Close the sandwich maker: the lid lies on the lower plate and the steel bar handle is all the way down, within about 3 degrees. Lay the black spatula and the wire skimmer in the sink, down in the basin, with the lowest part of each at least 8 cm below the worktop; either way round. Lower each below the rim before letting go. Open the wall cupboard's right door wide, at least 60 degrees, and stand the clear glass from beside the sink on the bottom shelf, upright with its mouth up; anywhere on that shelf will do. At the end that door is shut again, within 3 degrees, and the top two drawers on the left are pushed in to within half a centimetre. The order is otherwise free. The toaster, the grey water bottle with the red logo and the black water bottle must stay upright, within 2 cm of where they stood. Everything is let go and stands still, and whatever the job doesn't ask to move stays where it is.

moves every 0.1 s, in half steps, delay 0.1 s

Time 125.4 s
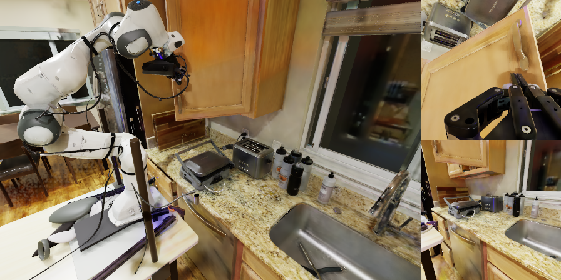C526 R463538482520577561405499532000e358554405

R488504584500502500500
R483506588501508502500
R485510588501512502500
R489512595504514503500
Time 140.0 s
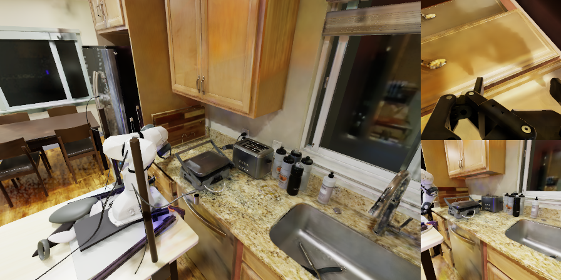C526 R360759610532572562446460574082e413631522

R449534483500480500500e457510499
R451530482499482498500
R450522480499484498500
R451518477500486500500
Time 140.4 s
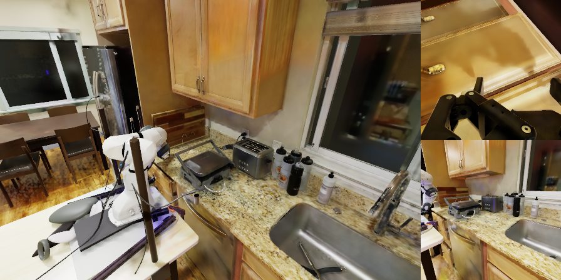C526 R360761611531571563444460573082e411633522

R452516475500486500500
R454516474498486501500
R455516473498486501500
R463512478500488500500
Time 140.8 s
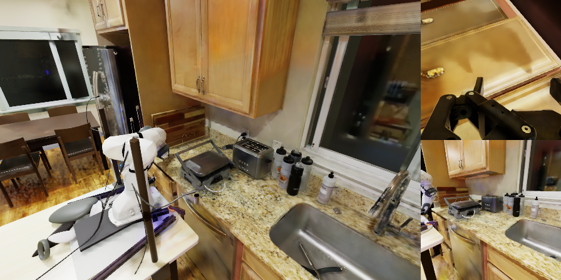C526 R358762610530572563443460572082e409633522

R475506486500492500500
R488500495
R499496503
R504494505
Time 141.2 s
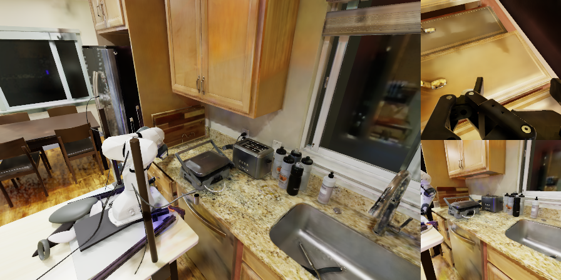C526 R353764607527572564440461569082e407634522

R504494505
R503494501
hold
R500498496
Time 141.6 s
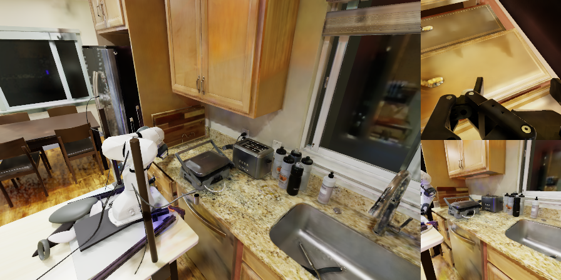C526 R354764608527571565440460569082e407633522

R502500495
R501500493
R502500495
R500500496
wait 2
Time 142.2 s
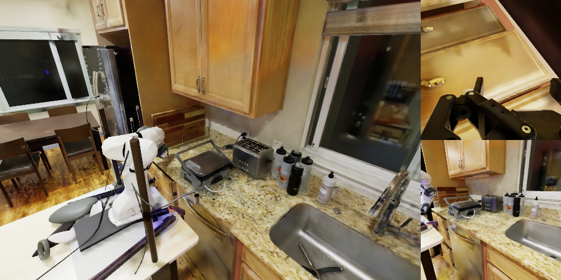C526 R354764608526572564440460569082e407633522

hold
hold
R516500514
R531500527
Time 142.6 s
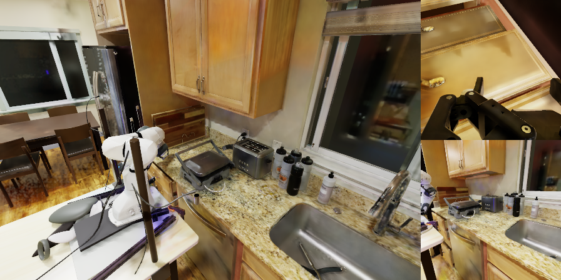C526 R354763608526572564440460569082e408633522

R546500540
R552502548
R552504550
R550506551
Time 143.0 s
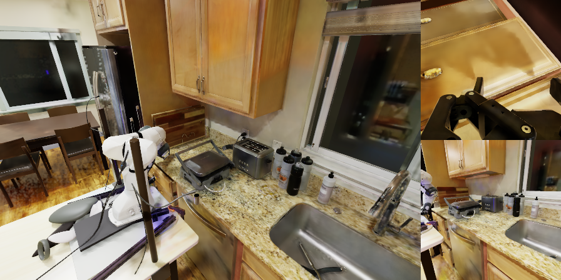C526 R360763612527572564441459570082e410633522

R550506551
R553504554501498493500
R559504556501500493500e491514495
R553504550503500492500e487512495
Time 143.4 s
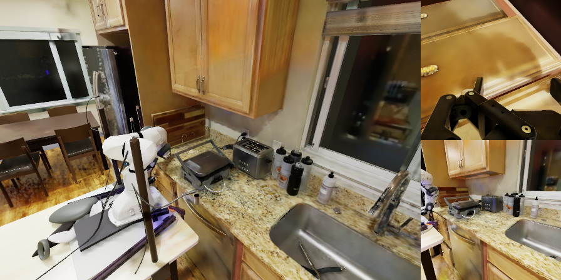C526 R363763615524573564441459569082e412633522

R552504548503500492500
R549502545504500489500
R545502542504500489500
R543502541502500490500
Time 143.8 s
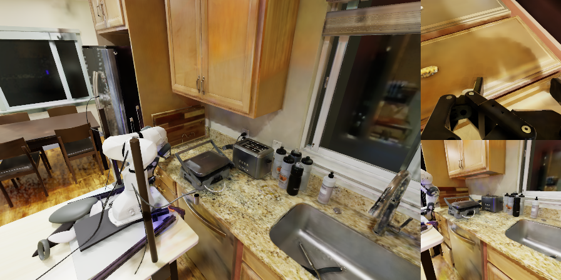C526 R367763618523574564441459570083e412633522

R542502540502500490500
R543502541502500490500
R544502541504502489500
R544502541504502489500
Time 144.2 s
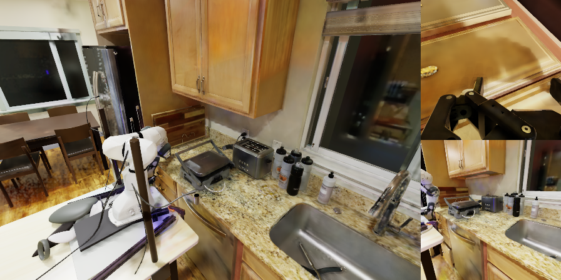C526 R367763619523574563441459569083e412633522

R546500540505502488500
R546500540505504488500e482514495
R546500540505504488500
R546500540505504488500
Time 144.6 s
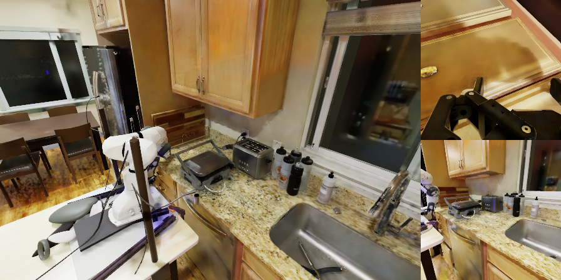C526 R367764619522574563441459569083e412633522

R546498540505504488500
R546498540506504490500
R546496540506504490500
R548496539506504490500
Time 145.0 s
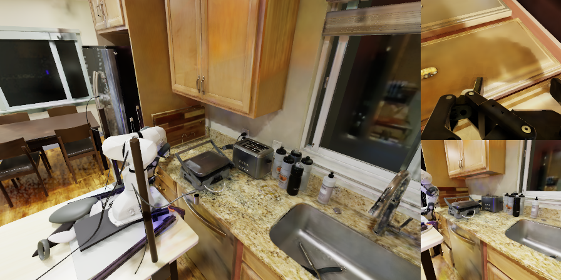C526 R367764620522575563440460569083e411633522

R525494519506504490500
R502490499506504490500
R487488486506504490500
R464480467506502490500
R442476450505500491500
R439474448504500494500
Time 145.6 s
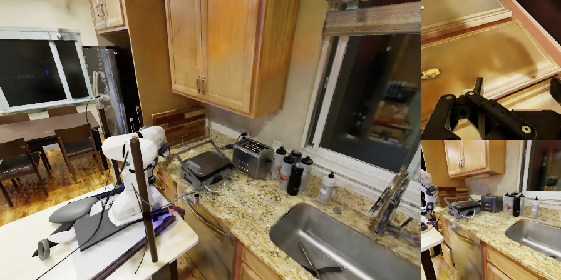C526 R365763617525574563441460570082e410631523

R447442450504500494500
R457410454504502494500
R473378462e550412516
R481358467e569406513
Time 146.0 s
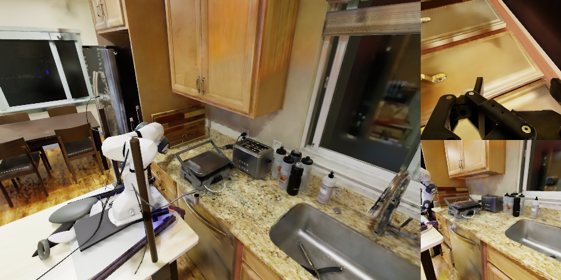C526 R356757610526572564440460569082e409625524

R490350467
R495350467
R498390474e564436498
R500428482500496496500e543462497
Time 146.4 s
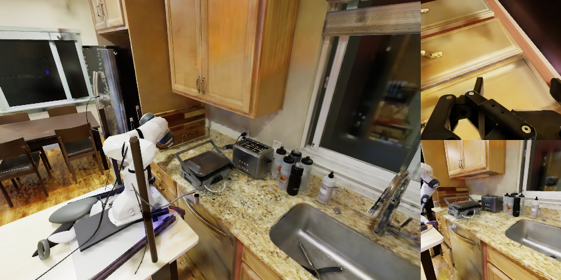C526 R354738607526572564442459570082e416613526

R499464489
R498484496
R494488505
R492486511
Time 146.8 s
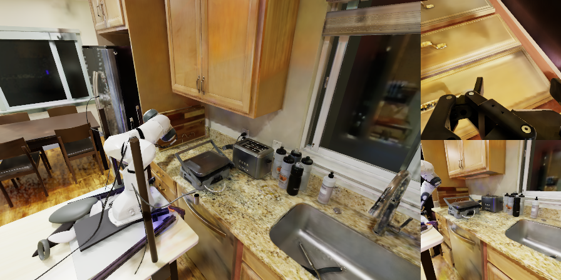C526 R355733603526573564441460570082e421608526

R491486513
R492492511
R497500508
R500504504
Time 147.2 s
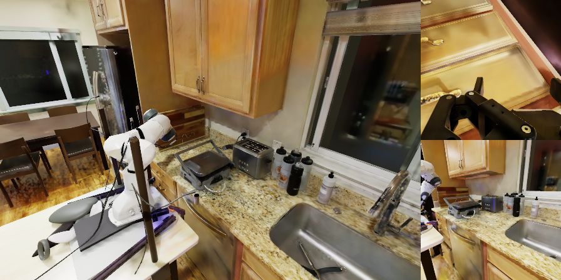C526 R354730604527572564440460569082e421608526

R500508504
R499508503
R498506501
R496504502
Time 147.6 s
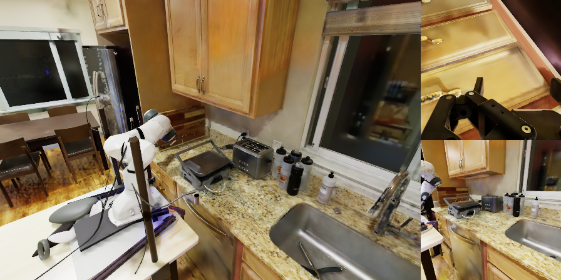C526 R354731604527571565439460569082e421608526

R497502504
hold
hold
hold
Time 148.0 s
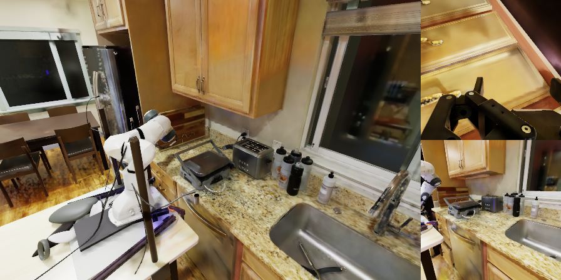C526 R354731605527571565440460569082e421609526

hold
hold
hold
hold
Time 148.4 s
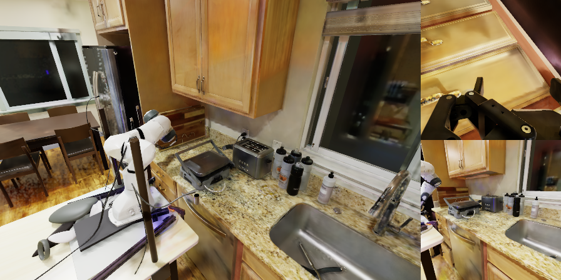C526 R354731605527571565440460569082e421609525

hold
hold
hold
hold
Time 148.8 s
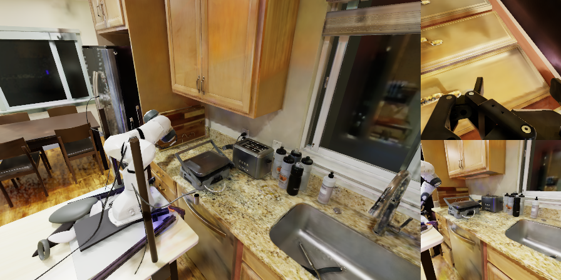C526 R354731605527571565440460569082e421609526

hold
hold
hold
hold
